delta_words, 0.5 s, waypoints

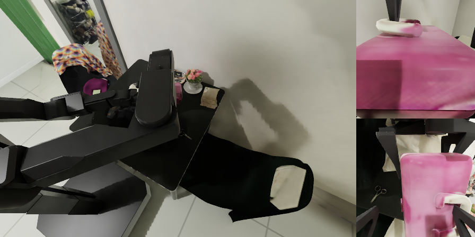R -63 564 494, -11 98 18, -6 -19 98, 100. L -104 634 521, 99 10 7, 8 0 -100, 86. Camera 805, 0 85 52, 100 0 0

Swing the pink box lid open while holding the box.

R left 2 up 16 away 50 tipaway 10 open 1 L up 1 near 1 tipright 1 close 26
